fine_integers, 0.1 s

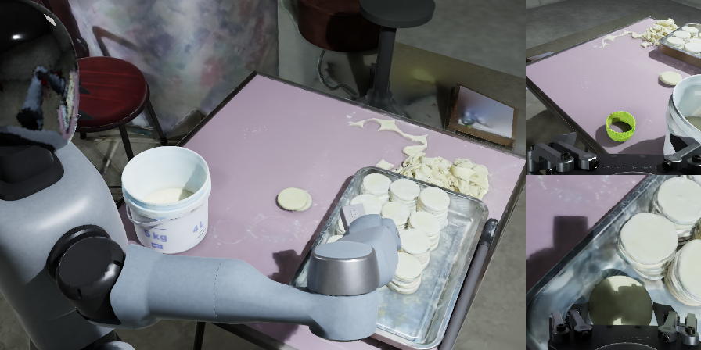R 516 -200 51, 18 40 -90, 91 -42 0, 72. L 302 441 248, 75 -33 -57, -40 -92 0, 103. Camera -224 -858 1243, 46 58 -67, 78 -63 0
51596,-20021,5132,-24012,-15300,-5524,7234,30191,44083,24818,25705,-5376,13463,10320

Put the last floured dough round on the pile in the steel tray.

51664,-20086,5122,-24040,-15293,-5528,8520,30191,44083,24818,25705,-5376,13463,10320
